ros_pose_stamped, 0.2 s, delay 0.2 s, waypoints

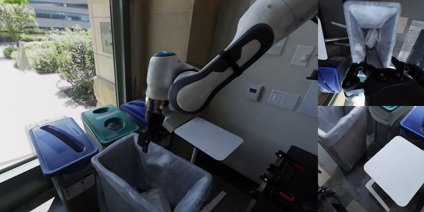R 552 375 285, 5 4 -100, -21 98 2, 88. Camera 201 687 690, 65 -62 -44, -67 -74 6
pose: {position: {x: 0.5524, y: 0.3751, z: 0.2847}, orientation: {x: -0.103, y: 0.994, z: 0.015, w: 0.028}}
gripper: {position: 0.0885}

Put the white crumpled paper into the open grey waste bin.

finished: true
